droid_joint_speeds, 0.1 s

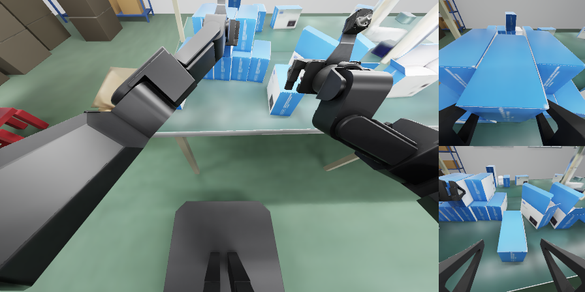R joints -45 42 57 -128 -6 -68 79, 566 -225 187, 93 -10 -34, -10 -99 0, 99. L joints 66 0 -49 54 37 29 -39, 850 9 175, 91 -14 -38, -15 -99 1, 82. Torso joints 140. Base. Camera 217 27 382, 50 -1 -87, 0 -100 0

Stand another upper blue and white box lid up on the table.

[0.00, 0.00, 0.00, 0.00, 0.00, 0.00, 0.00, 0.00, 0.03, -0.01, -0.01, 0.01, -0.01, 0.01, 0.00, 0.35, 0.000, 0.000, 0.000, 0.00]
